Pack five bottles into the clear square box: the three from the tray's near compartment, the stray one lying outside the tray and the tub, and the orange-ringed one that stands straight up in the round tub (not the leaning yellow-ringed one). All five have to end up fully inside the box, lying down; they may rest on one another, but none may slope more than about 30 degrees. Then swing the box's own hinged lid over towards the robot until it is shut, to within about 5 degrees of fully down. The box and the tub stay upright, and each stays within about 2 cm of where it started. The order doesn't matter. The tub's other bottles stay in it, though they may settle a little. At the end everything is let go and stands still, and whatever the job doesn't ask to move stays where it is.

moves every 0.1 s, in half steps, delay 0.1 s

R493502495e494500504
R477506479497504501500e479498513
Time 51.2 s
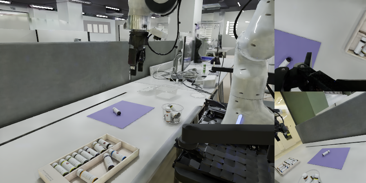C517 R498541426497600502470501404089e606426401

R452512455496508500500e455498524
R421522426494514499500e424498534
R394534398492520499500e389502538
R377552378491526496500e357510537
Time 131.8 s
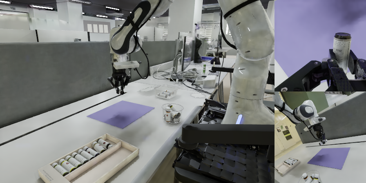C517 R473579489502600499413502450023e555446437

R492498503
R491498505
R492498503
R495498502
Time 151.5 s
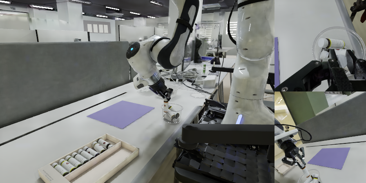C517 R536572462549572550571501430022e575430416

R527434488
R528468486
R528488486497500492490
R524494485497500492490
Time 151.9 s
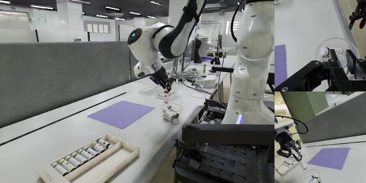C517 R538564462548571551572502430022e584427411

R516494489
R507494494
R503492499
R502494501
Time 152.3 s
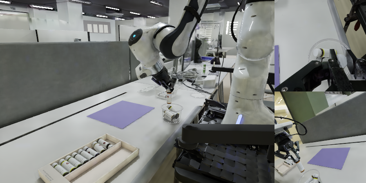C517 R540564460549571551572500430022e585427410

hold
hold
hold
hold
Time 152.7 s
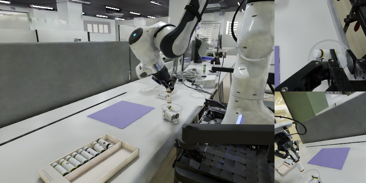C517 R540563460549571551572500430022e586427409

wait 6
R497504501497502501490e496500505
R495512498492506503490e492502508
R488520493484510506490e487502514
R478532490476516509490e481504522
R465542491469522517490e475508531
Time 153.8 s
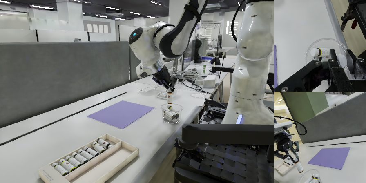C517 R540565458550575543568497427022e585427410

R449550493462526521490e466510542
R435554498456530526490e459514552
R420556508453536532490e455516563
R407554527454540541490e455520572
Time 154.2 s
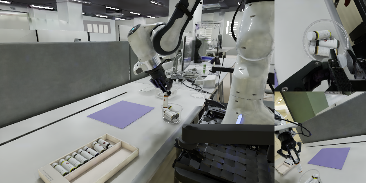C517 R533570456545587521558490419022e583428414

R394550552457542547490e456524584
R385544576463546554490e460526590
R383536606468548558490e464530596
R391528638478552560490e471534601
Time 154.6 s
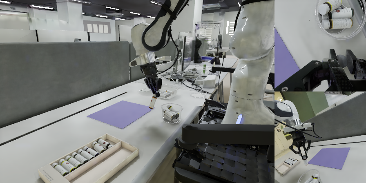C517 R519574465521598495541486410022e580430423

R406520673486554562490e478536604
R433516706496558559490e488540606
R465512732504560556490e494542607
R504512749510562551490e503544606
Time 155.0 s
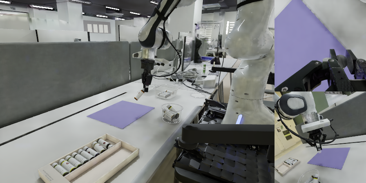C517 R508573493485598490516492402022e580433435

R540514756518564543490e510546605
R576516753521566536490e516548601
R608520740523566528490e521548595
R634524721524564519490e526548590
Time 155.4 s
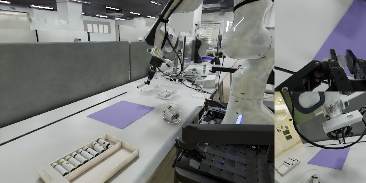C517 R519572531464593510482503402022e584438447

R649528697523560512490e529548583
R657532668521556507490e528546576
R655536639518550504490e527544567
R645536612515544500490e524542559
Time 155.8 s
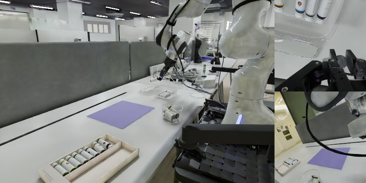C517 R544572557464588532452512413022e589442456

R626536586510538498490e521538551
R599534563508530497490e514534541
R564530544503520497490e507528534
R533526525503510497490e499522526
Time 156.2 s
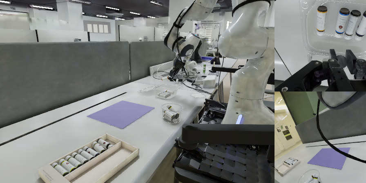C517 R562574568471586542437516424022e593445460

R512524516502504496490
R504522511
R502522510
R503522508
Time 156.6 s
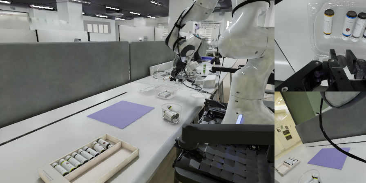C517 R562574569471586543437516424022e593446462

R503524508
R501522507
R502516505
R500508504
hold
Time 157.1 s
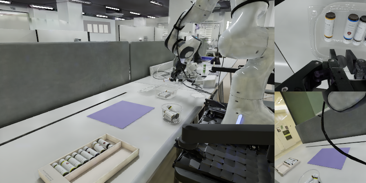C517 R563577569473586543437517424022e592447463

R502496501
R501494498
R501496498
R502496496
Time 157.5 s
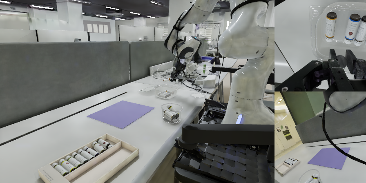C517 R563577570473586543437518425022e592448464

R500496496
R500496496
R500496496
R500496496
R500496496
R496526498
R493552501
R491572505
R493568510
R496566518
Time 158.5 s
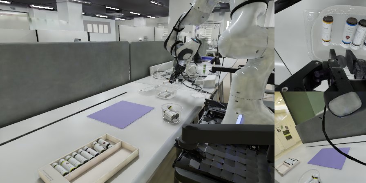C517 R562583568473587542437518424022e593450466

R497558521
R497550521
R498546519
R498540519
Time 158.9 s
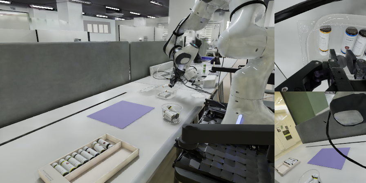C517 R562590568473587542438518424022e595456471

R497534516
R497532516
R495530515
R495528515
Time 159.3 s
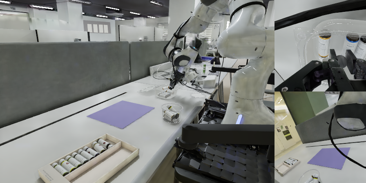C517 R561594569473587542438518424022e597459474

R498524514
R498520514
R499514513
R499510513
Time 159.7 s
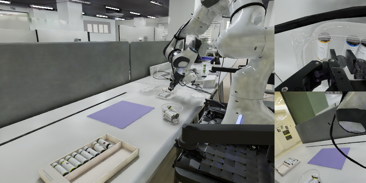C517 R561596569473587542438518424022e599461475

R499508513
R499508513
R498508510
R499508508
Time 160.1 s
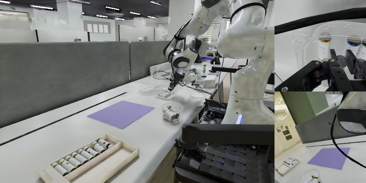C517 R561596570473586543437518424022e599462476

R499506506
R500504504
hold
hold
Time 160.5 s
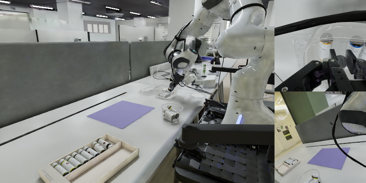C517 R561597571473586543437517425022e600463477

hold
hold
hold
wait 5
R501498498500500500515
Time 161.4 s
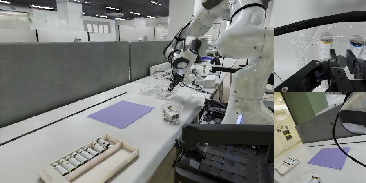C517 R561597571472586543437517425022e600463477

R501498498500500500515
R501498498500500500515
R501498498500500500507
hold
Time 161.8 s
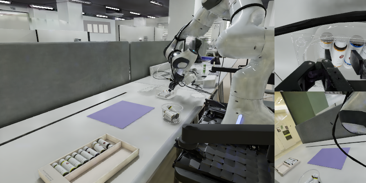C517 R561597571473586543437517425037e600463477

hold
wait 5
R500460496
R498420495
R493386490
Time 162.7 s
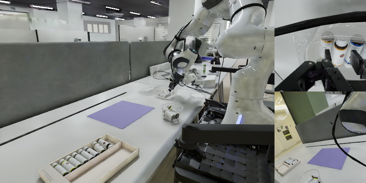C517 R562594572473586544437518425037e598460474

R488362484
R485394476
R489436471493500501500
R495480472491500500500
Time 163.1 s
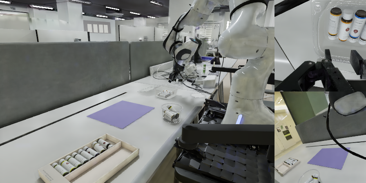C517 R560576572473585546437520425037e592450466

R501506478491500500500
R502516486493500501500
R498514490493500501500
R495508496
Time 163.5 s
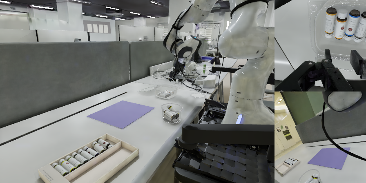C517 R561577570473586543437518424037e591447463

R494502499
R493500501
R495498502
hold
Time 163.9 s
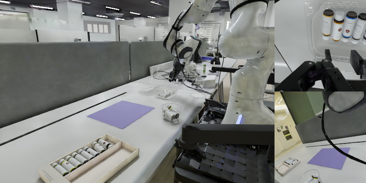C517 R560577569473586542437517424037e590447463

hold
R503498503
hold
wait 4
R488498503497502488519
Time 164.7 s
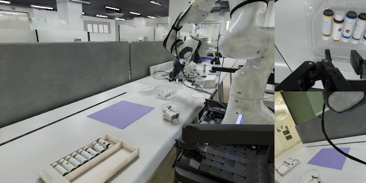C517 R560577569473586542436517425037e589448463

R484496502497502483519
R470496500494504473516
R466494494495504476506
R455494493498506471500
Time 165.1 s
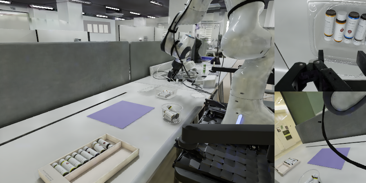C517 R558576571482590540438521424056e581448460

R466496494500506476500
R460500497502508466500
R445506500505508459500
R428510505509508449500
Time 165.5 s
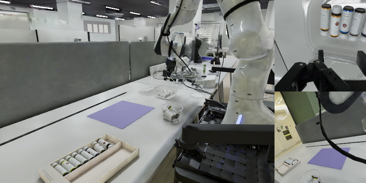C517 R552574569496592539440529426056e565450452

R406512515517508446500
R395514524523508447500
R420516532523504458500
R427522537525504459500
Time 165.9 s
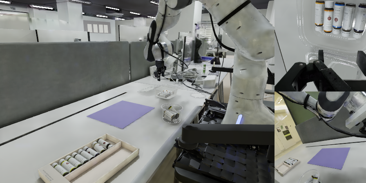C517 R537573566518588544445546430056e545459440

R430526539527506459500
R439522539525504463500
R424528534527504464500
R419534530529504465500
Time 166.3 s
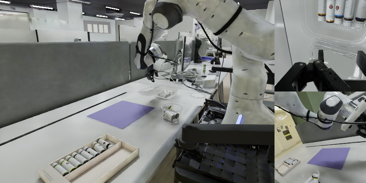C517 R528575568534579551451561438056e531475432

R418536527528504466500
R439532525522502475500
R448534523520502480500
R457532523516502483500
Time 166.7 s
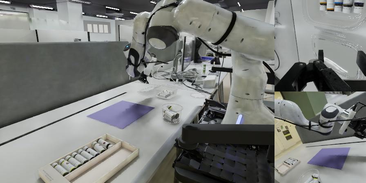C517 R519578569545569558457573447056e525490428

R461530520515502485500
R460530517513500486500
R464532512510500487500
R467532510509500489500
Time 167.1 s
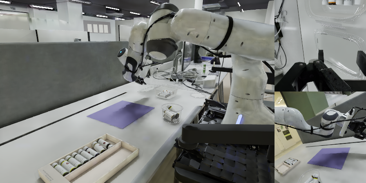C517 R514579571550562561460579453056e523499427

R470530509509500491500
R473530508507500490500
R473530508506498492500
R475530507506498492500
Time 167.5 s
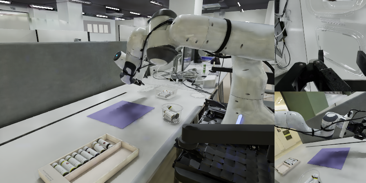C517 R511580571553558562461581456056e523503428

R482530505502498495500
R487530505e503516517
R491528505e503510517
R491528505
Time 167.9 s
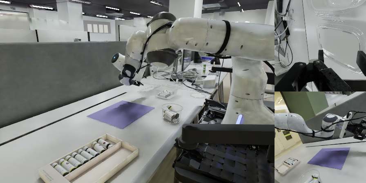C517 R510579572554555564463583459056e523505428

R490532502
R490534502
R490530502
R494522504
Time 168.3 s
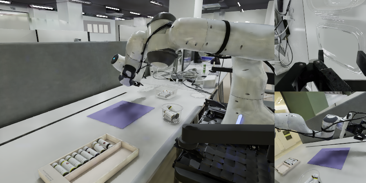C517 R510582572554556563464583458056e523505429

R497512503
R499504502
hold
hold
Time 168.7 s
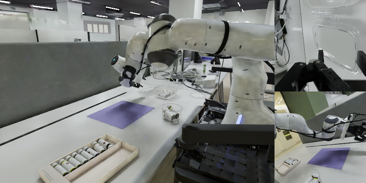C517 R509584572553556563464583457056e523506430

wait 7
R507524505
R513544510
R515558515
R512548518
R506544522
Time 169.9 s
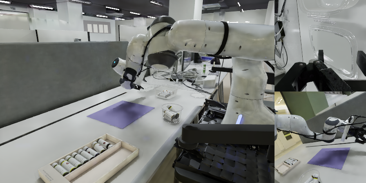C517 R512589572555556562464583457056e524508431

R500538524e511512533
R497536523e511506533
R494532524500496504500
R493526521500496504500
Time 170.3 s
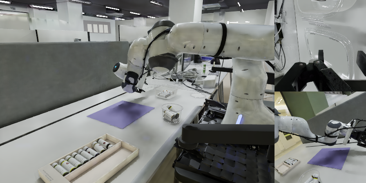C517 R514594574556555562465584458056e524511434

R493524521500496504500
R494524519500496504500
R495526517500496504500e510502526
R495524517e510498526
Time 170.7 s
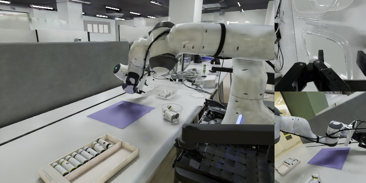C517 R514596575556555562465583458056e525512436

R494520515500496504500
R492512514499496506500
R491506511499496506500
R490506509499496506500
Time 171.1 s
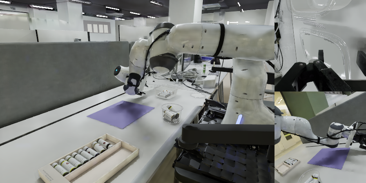C517 R514598576556554563465584458056e526512438

R490506507498496505500
R492506508
R495504507
R497502503
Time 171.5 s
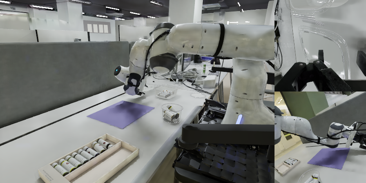C517 R513599576554555564465583458056e526512438

hold
hold
hold
hold
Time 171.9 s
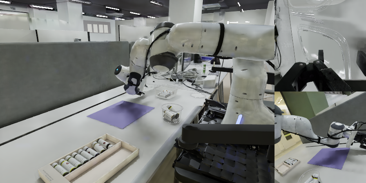C517 R513599577553556564463583457056e526511439

hold
R504500500
R504500500
R504500500
R504500500
R504500500
R510500507
R517500516
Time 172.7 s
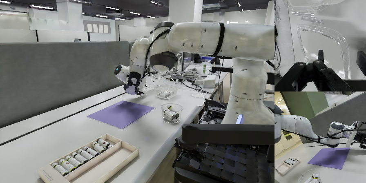C517 R513599577553556563464583457056e527511439

R520500520
R518500523
R513496521
R505492518
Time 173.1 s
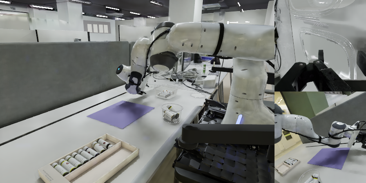C517 R517599579554557562464582457056e527511441

R497486516508508512500e508484517
R492478514514518524500e507478518
R489474515518526534500
R487472514519532541500
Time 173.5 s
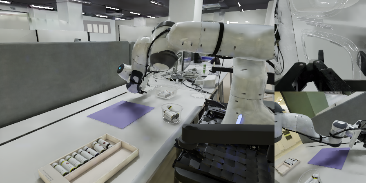C517 R517597581553557562456582462056e528509442

R486472511520534544500
R486478507521538546500
R485480504519538546500
R486480502519538546500
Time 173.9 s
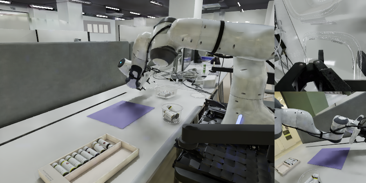C517 R516592583551562560436574478056e529505444

R488478503519538546500
R488476503519540546500
R490472502517540545500
R493470501517540545500
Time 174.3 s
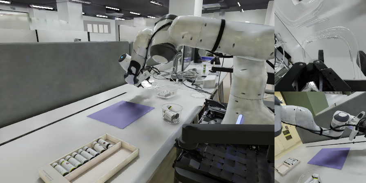C517 R514589584547567557420559496056e529502445

R495466498513540545500
R498464495513542545500
R500462489508542545500
R505460485507544544500
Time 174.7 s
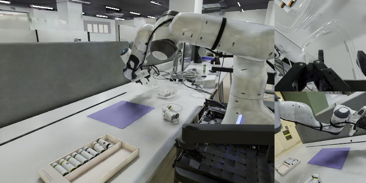C517 R513583585541574553409538516056e530497446

R512456479501546542500
R516454474497548540500
R521450468494548539500
R525448463489550539500
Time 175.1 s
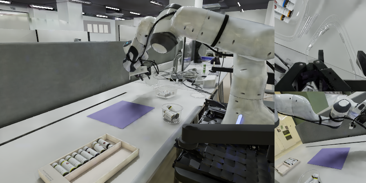C517 R515577584537580547408523532056e532490446

R530448457484550537500
R536446453481550538500
R542448449479546539500
R547452442476544540500
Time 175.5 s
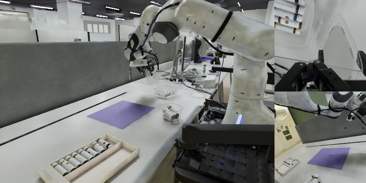C517 R521568580532589533414512550056e536480447

R555466435478538545500
R560476428480532550500
R563500423485520554500
R563516423492508558500
